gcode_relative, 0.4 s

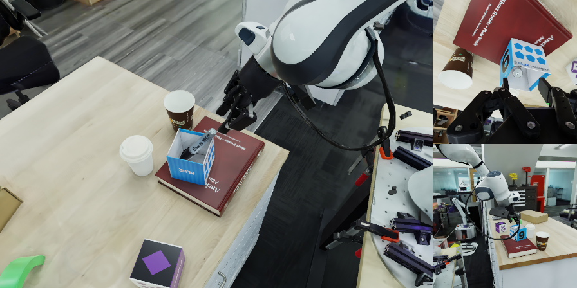R 532 121 193, 45 25 -86, -47 88 1, 50. Camera 375 510 659, 24 -55 -80, -91 -40 0

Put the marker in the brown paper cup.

G91 G1 X10.4 Y4.6 Z-25.3 A-0.5 B0.1 C0.4 S50.0
